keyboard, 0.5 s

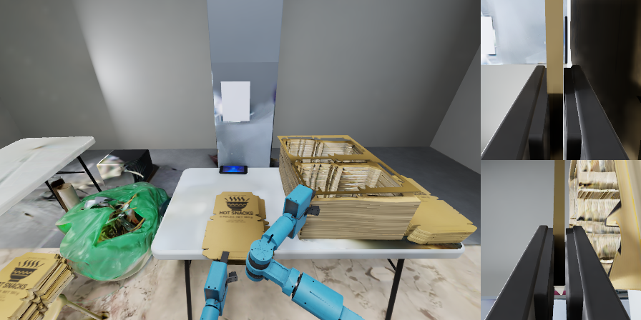R 237 456 555, 64 2 77, -2 100 -1, 5. L -58 663 466, 17 1 99, -1 100 -1, 5. Base. Camera 695, 0 50 87, 100 1 0

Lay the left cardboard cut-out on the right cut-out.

R> d1 f1 w13 k1 e3 z15 L> d25 s1 k1 x5
